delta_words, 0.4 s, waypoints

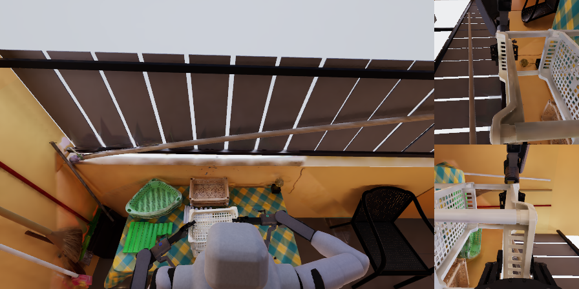R 109 968 356, -100 -1 -4, 1 -100 1, 36. L -102 966 337, 78 2 62, -2 100 -1, 35. Camera 1280, 1 73 68, 100 -2 0

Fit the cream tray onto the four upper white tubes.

R down 10 tipaway 0 close 36 L down 8 tipaway 0 close 35
